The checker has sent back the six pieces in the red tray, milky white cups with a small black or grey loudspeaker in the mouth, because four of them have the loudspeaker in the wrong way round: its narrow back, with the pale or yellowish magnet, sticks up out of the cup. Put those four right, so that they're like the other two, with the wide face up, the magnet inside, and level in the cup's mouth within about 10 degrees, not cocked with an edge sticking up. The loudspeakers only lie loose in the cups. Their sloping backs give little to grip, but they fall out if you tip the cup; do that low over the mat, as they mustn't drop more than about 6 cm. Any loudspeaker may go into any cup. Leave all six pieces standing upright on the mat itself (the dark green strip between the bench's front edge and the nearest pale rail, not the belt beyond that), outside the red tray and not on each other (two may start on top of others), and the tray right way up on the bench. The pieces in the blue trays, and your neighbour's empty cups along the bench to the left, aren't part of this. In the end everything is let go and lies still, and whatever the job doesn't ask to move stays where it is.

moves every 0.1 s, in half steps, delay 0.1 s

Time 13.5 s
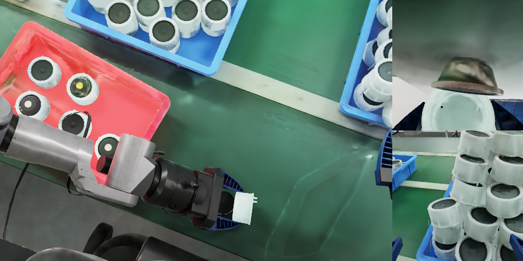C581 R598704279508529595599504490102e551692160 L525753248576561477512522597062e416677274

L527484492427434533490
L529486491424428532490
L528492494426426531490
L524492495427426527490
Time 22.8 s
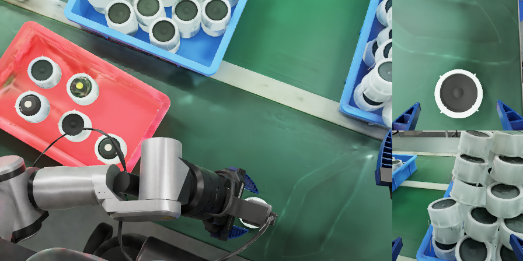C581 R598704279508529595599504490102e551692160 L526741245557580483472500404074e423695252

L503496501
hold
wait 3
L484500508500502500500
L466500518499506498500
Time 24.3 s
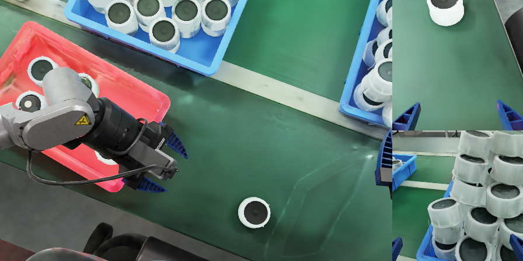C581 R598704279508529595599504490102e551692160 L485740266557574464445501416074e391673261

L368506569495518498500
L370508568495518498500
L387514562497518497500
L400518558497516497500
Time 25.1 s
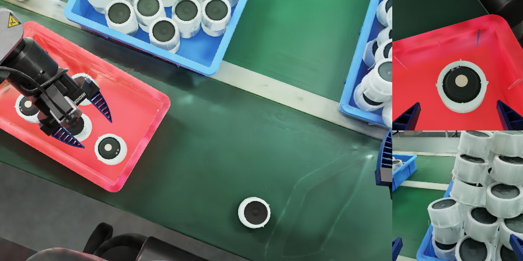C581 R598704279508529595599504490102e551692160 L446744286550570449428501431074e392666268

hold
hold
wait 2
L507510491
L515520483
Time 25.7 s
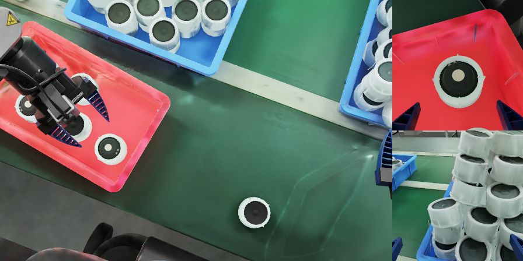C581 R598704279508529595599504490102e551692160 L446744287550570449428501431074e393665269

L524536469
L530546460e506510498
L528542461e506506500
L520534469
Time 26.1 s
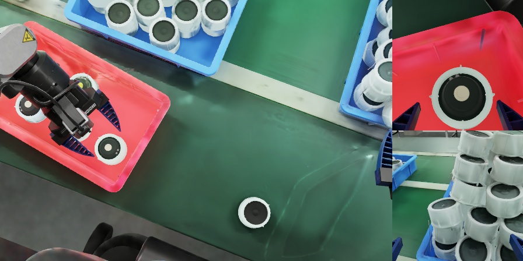C581 R598704279508529595599504490102e551692160 L451751281550570449428501430074e393668268

L516520481
L509512486
L500506494498500501472
L500502496498500501472
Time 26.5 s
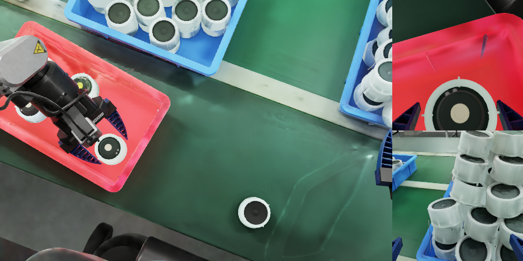C581 R598704279508529595599504490102e551692160 L454755279550570449428501431069e394669268

L499502496500500500483
L499502496500500500485
L499502496500500500485e500494504
L497500499500500500485e500494506
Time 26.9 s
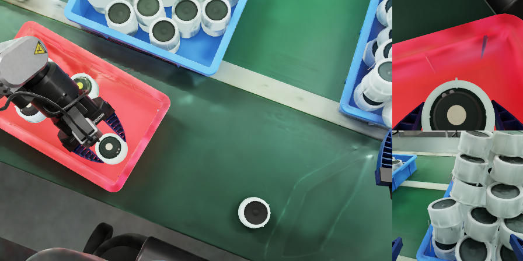C581 R598704279508529595599504490102e551692160 L454755278551570449428501430062e394669268

L497502497
hold
L499490498
L499478498
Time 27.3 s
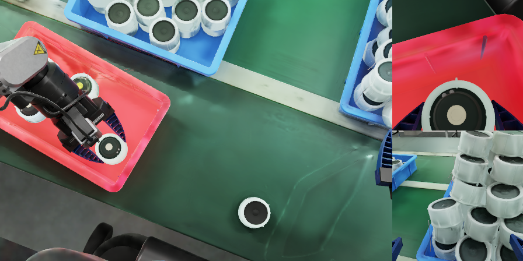C581 R598704279508529595599504490102e551692160 L454755278550570449428501431062e394668268

L499454503
L502434506
L502424506
L503424501
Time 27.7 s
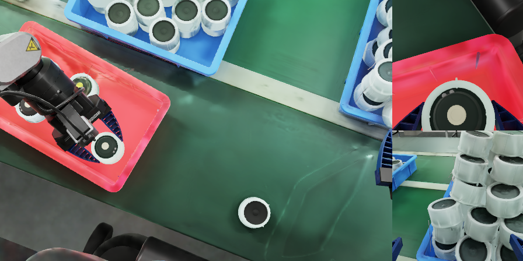C581 R598704279508529595599504490102e551692160 L453745278550570449428500431062e390663268

L501442502e482454509
L503460503e491462510
L503480503
L503492503
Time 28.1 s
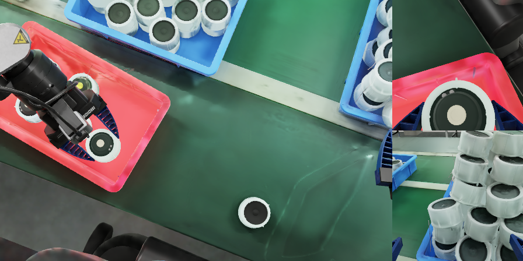C581 R598704279508529595599504490102e551692160 L453736278550570449428500431062e386655269

L503496501
L503496503
L503496503
L503496503
hold
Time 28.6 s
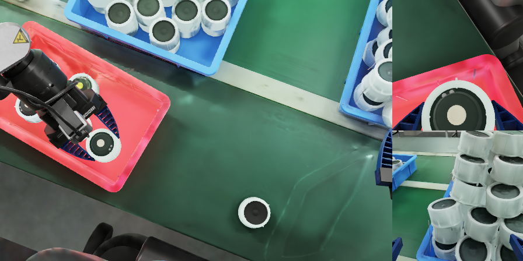C581 R598704279508529595599504490102e551692160 L453735278550570449428500431062e386654269

hold
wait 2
L521500498501494502490
L542500497501490504490
L583500487505484502490
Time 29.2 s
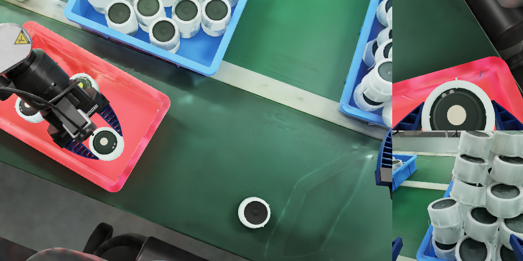C581 R598704279508529595599504490102e551692160 L456735278551571451431500428062e386654269

L614500485511478500490
L639496476527498487490
L646496477544516481490
L654498476558532477490
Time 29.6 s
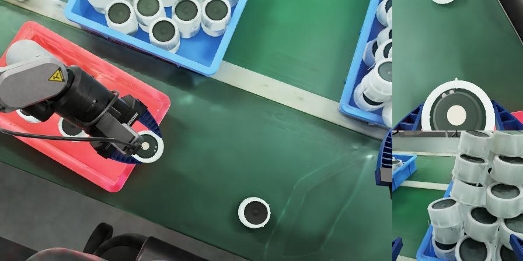C581 R598704279508529595599504490102e551692160 L479736277557575466437513424062e389658270

L654500476566544476490e571570517
L655518474568550482490e598586513
L654534476568550486490
L649548474566554493490
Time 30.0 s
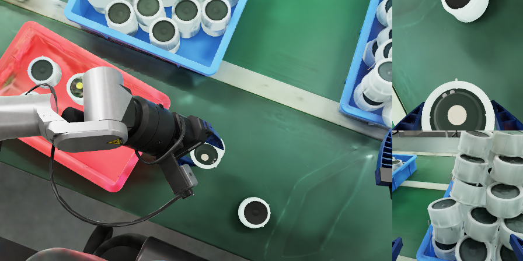C581 R598704279508529595599504490102e551692160 L514741273560579488422554469062e409671274

L642560479566554498490
L616552483565562500490
L588540485564570505490
L550522496566580504490e569482518
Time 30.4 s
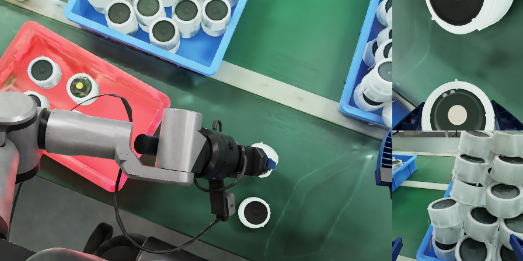C581 R598704279508529595599504490102e551692160 L537751271557582500422554532062e431678276

L524508495563588503490e541466527
L505508502563588497490
L501510504563588490490
L496514506559574481490
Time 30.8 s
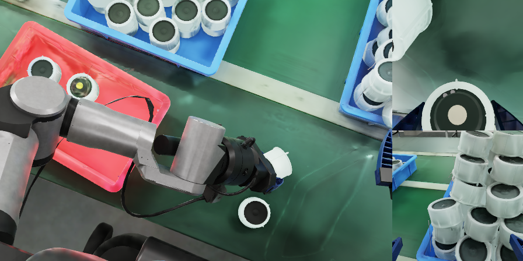C581 R598704279508529595599504490102e551692160 L541752270559581501458530586062e438674280

L500510504554560473490
L495510498535536469490
L494508496518518469490
L495506498506504476490
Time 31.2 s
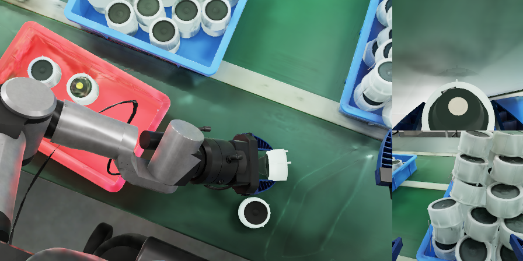C581 R598704279508529595599504490102e551692160 L542753270575566501497502600062e432675279

L496504501500498485490e464542456
L498500501499498492490e480526471
hold
hold
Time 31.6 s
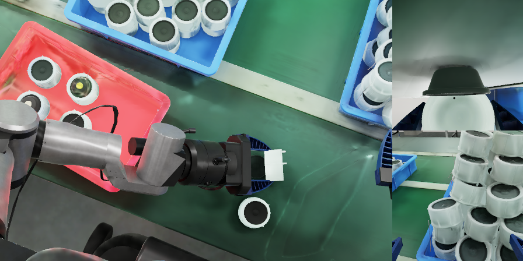C581 R598704279508529595599504490102e551692160 L541754271581559501498501600062e426682272

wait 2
L508496499494494500490
L513492499485488500490
L521484498458470502490
L523482498438454505490
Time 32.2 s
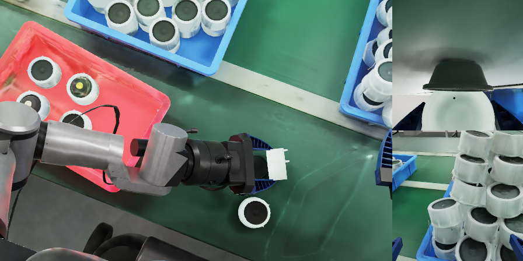C581 R598704279508529595599504490102e551692160 L542753271580559502489511599062e427683271

L531480496426442508490e517528472
L531486496419434508490e522538457
L531490496417428507490
L525496499419428506490
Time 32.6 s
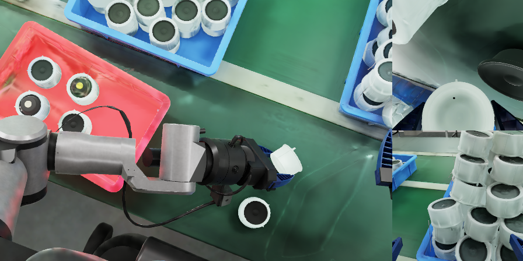C581 R598704279508529595599504490102e551692160 L548751270575566503445560558062e432689264

L522498500420428504490
L515500500420426504490
L511500500420424499490
L504500500422424498490
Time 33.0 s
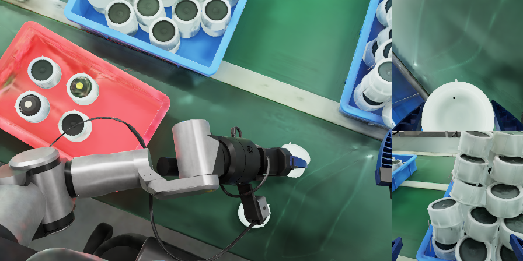C581 R598704279508529595599504490102e551692160 L552750270572569502433571481062e438695253

L498502501422426498490e514516454
L500500500422424498490e515510462
L498506501425426499490
Re500500500 L501504497456458498490e509504479
